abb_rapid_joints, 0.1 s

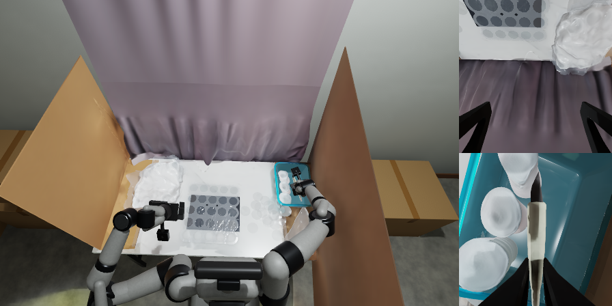R joints -67 44 -89 -56 78 27 -7, 508 -396 142, 41 -5 -91, 26 -95 17, 13. L joints 52 83 117 -136 28 -68 -91, 273 231 432, 56 -8 -83, 7 100 -5, 89. Camera -103 13 1387, 56 -2 -83, 0 -100 2
T_ROB_R: MoveAbsJ [-66.6,43.9,-89.2,-55.6,78.4,26.8,-7.1], vmax, fine, tool0;
T_ROB_R: g_MoveTo 13.4;
T_ROB_L: MoveAbsJ [51.5,82.9,116.7,-135.8,27.7,-67.7,-90.6], vmax, fine, tool0;
T_ROB_L: g_MoveTo 89.3;

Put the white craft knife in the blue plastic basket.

T_ROB_R: MoveAbsJ [-63.0,38.8,-83.0,-47.0,82.5,29.1,-3.0], vmax, fine, tool0;
T_ROB_R: g_MoveTo 0.0;
T_ROB_L: g_MoveTo 89.1;
